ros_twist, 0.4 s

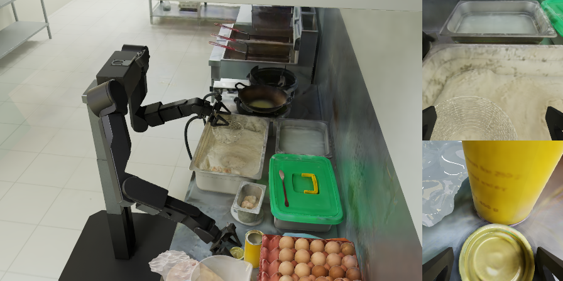R 527 -456 12, 80 -21 -56, -26 -97 0, 75. L 440 229 202, 93 -2 -37, -3 -100 -2, 99. Camera 549 -1548 1284, -9 82 -56, 99 11 0

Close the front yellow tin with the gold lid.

right_twist: {linear: {x: 0.002, y: -0.001, z: 0.002}, angular: {x: -0.01, y: -0.01, z: 0.00}}
right_gripper: {position: 0.063}
left_twist: {linear: {x: 0.000, y: 0.000, z: 0.000}, angular: {x: 0.00, y: 0.00, z: 0.00}}
left_gripper: {position: 0.099}
